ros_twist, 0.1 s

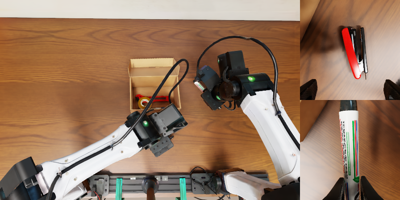R 301 -211 149, 26 4 -97, 61 -78 13, 15. L 165 -26 110, 9 -23 -97, -88 -47 3, 70. Camera 64 27 788, 33 -4 -94, -2 -100 3

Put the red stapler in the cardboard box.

right_twist: {linear: {x: 0.038, y: 0.143, z: -0.002}, angular: {x: -0.09, y: -0.07, z: 0.63}}
right_gripper: {position: 0.000}
left_twist: {linear: {x: -0.033, y: -0.014, z: -0.120}, angular: {x: -0.13, y: -0.17, z: 0.33}}
left_gripper: {position: 0.070}
